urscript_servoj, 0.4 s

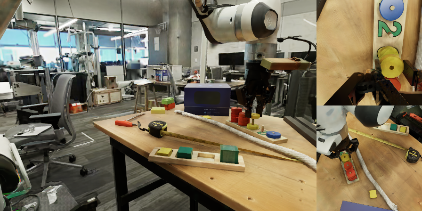R joints -7 35 7 -87 -3 121 -68, 706 -13 61, 0 0 -100, -93 37 0, 36. Camera 63 -305 233, 62 75 -21, 77 -64 -2
servoj([-0.1154, 0.6120, 0.1163, -1.5118, -0.0498, 2.1109, -1.1929])
rq_move(145)

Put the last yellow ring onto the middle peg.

servoj([-0.1148, 0.6165, 0.1149, -1.5271, -0.0514, 2.1273, -1.1900])
rq_move(255)
